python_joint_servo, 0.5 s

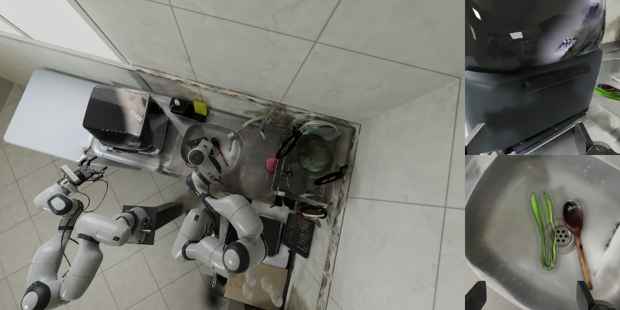R joints 71 -55 -78 -153 -68 127 25, 426 -211 289, 19 7 -98, 31 -95 -1, 89. L joints -15 -79 100 -163 23 139 86, 345 368 342, 72 -61 -34, -64 -77 0, 89. Camera 252 -401 1514, 15 1 -99, 6 -100 0
right.servo_j([1.231, -0.955, -1.369, -2.677, -1.185, 2.211, 0.440])
right.gripper.move(0.089)
left.servo_j([-0.262, -1.382, 1.753, -2.838, 0.396, 2.432, 1.509])
left.gripper.move(0.089)

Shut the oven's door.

finish()
